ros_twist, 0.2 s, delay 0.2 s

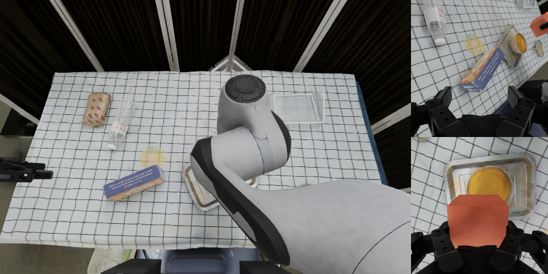R 433 -86 187, -1 -3 -100, -36 93 -2, 62. L 346 418 244, 14 -66 -74, -36 -73 58, 78. Camera 219 -12 833, 37 0 -93, 2 -100 1

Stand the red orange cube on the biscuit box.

right_twist: {linear: {x: -0.039, y: 0.131, z: -0.001}, angular: {x: -0.01, y: 0.01, z: 0.12}}
right_gripper: {position: 0.023}
left_twist: {linear: {x: 0.000, y: -0.002, z: 0.000}, angular: {x: 0.00, y: 0.00, z: 0.00}}
left_gripper: {position: 0.078}
